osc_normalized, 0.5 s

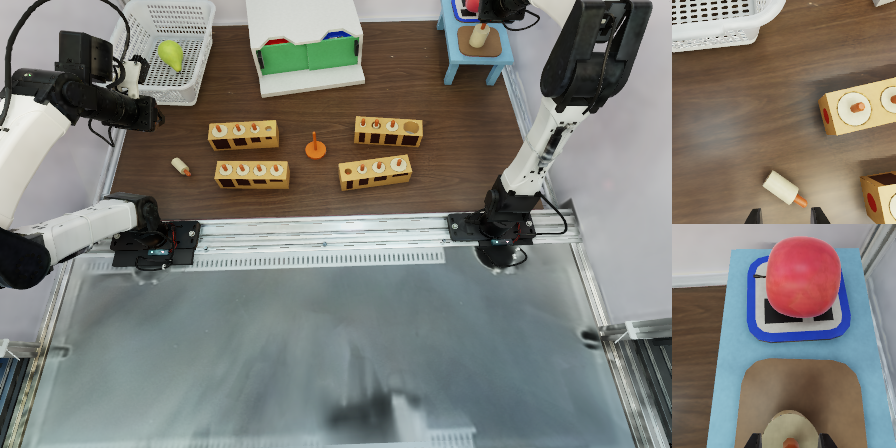R 511 -431 184, 67 -3 -74, -5 -100 -1, 27. L 216 365 171, 52 -9 -85, -17 -99 0, 23. Camera -291 -23 746, 39 -1 -92, -3 -100 0

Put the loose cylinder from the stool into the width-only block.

[0.001, -0.001, -0.049, -0.001, -0.002, -0.012, 0.37, 0.000, 0.000, 0.000, 0.000, 0.000, 0.000, 0.47]
